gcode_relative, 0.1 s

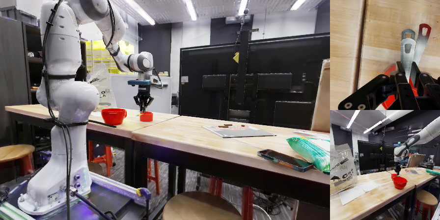R 484 0 75, -12 -1 -99, -7 100 0, 15. Camera -393 -570 227, 89 43 -14, 43 -90 3

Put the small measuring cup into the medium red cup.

G91 G1 X-0.4 Y0.3 Z0.2 A0.0 B0.0 C0.0 S0.3
